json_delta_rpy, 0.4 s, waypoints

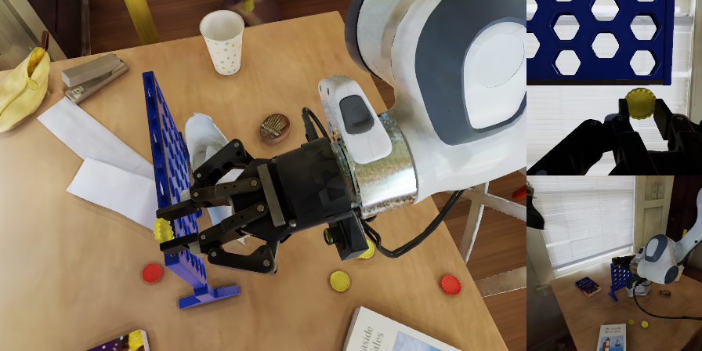R 712 -51 271, 86 -48 -21, 48 87 0, 30. Camera 714 81 587, -30 -32 -90, -73 68 -1

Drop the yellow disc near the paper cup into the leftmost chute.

{"arm": {"position": {"x": 2.8, "y": 0.1, "z": -8.0}, "rotation": {"roll": 0.5, "pitch": 0.0, "yaw": -0.1}, "grip": 0.00}}
